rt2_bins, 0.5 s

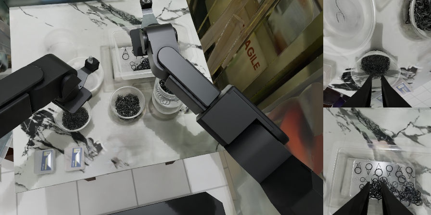R 627 -32 113, 55 1 -84, 4 -100 1, 19. L 483 188 78, -2 1 -100, -73 -68 1, 15. Camera 215 79 718, 32 -17 -93, -21 -97 10

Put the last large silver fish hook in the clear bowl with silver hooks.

0 128 128 128 128 128 128 210 174 115 134 129 129 132 228
